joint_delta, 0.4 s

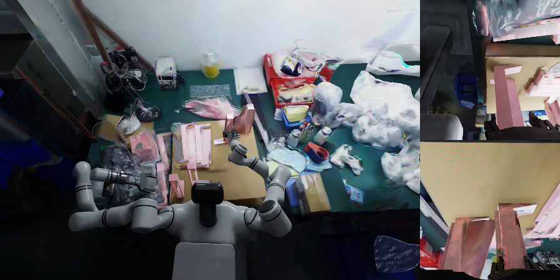R joints 51 101 -115 -89 -168 -70 54, 559 -97 246, 78 10 -62, -11 99 2, 39. L joints 5 -63 72 76 58 109 -271, 199 295 304, 8 -79 -61, 100 9 0, 65. Camera -183 -31 1358, 52 4 -85, 3 -100 -2

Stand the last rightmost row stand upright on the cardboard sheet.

R498494472509496518526461 L500500500500500500500501
